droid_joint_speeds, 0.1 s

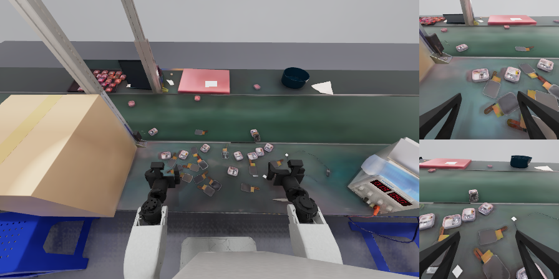R joints 32 -3 -3 127 -3 -25 -1, 440 -256 70, 94 -4 -35, -3 -100 2, 90. L joints -32 3 3 -126 3 26 0, 437 253 56, 92 3 -38, 2 -100 -1, 89. Torso joints -310. Base. Camera 159 60 675, 57 0 -82, -1 -100 0

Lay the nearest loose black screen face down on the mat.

[0.00, 0.00, 0.00, 0.00, 0.00, 0.00, 0.00, 0.01, 0.00, 0.00, 0.00, 0.00, 0.00, 0.00, 0.00, 0.01, 0.000, 0.024, -0.045, 0.00]
